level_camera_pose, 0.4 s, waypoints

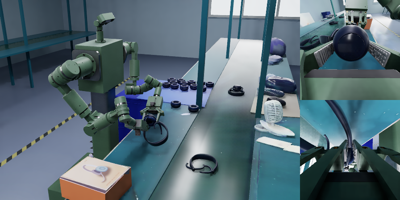R -33 760 1588, 26 54 80, -96 10 24, 12. L -1 740 1642, -19 38 -91, -97 7 23, 80. Camera 866, 0 34 94, 100 0 0
R492690647526554580404510524012 L500685661481538409403507523080

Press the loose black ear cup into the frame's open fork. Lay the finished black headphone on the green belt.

R492690647526554580404510524000 L499686659481538409403507523039
